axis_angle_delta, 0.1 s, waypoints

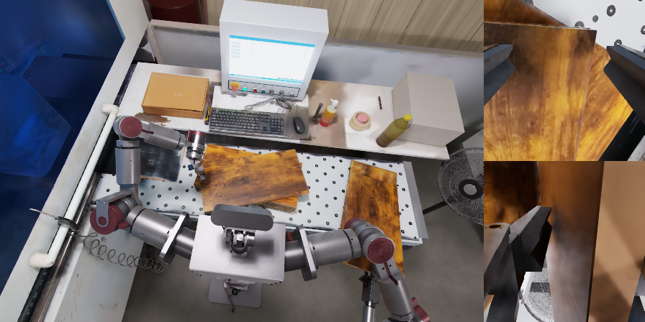R 38 -628 125, 97 -22 -3, 3 -1 100, 23. L 378 247 168, 29 9 -95, 89 34 31, 66. Camera -184 -4 1379, 46 3 -89, 10 -99 2

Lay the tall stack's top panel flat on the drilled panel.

right position: -0.1 -0.1 0.0; rotation: -0.76 0.32 -0.57 0.4; gripper: 0.0
left position: 0.7 2.8 0.4; rotation: 0.85 -0.38 -0.36 7.3; gripper: 6.8
